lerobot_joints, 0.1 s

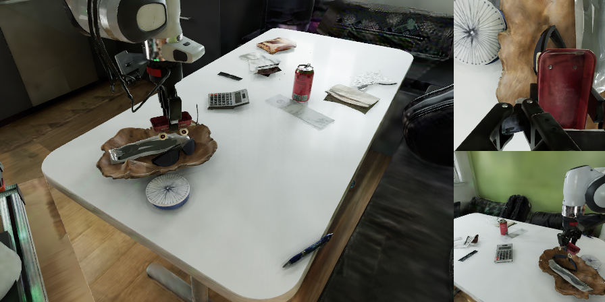R joints 23 9 -2 -140 -2 148 34, 442 167 131, -4 -4 -100, 20 98 -5, 51. Camera 176 -471 563, 45 65 -61, 83 -56 0
{"j1.pos": 23.0, "j2.pos": 8.9, "j3.pos": -1.7, "j4.pos": -140.3, "j5.pos": -2.4, "j6.pos": 148.2, "j7.pos": 34.2, "grip.pos": 57}

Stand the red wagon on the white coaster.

{"j1.pos": 19.4, "j2.pos": -1.4, "j3.pos": -4.4, "j4.pos": -154.6, "j5.pos": 0.5, "j6.pos": 155.4, "j7.pos": 29.7, "grip.pos": 39}
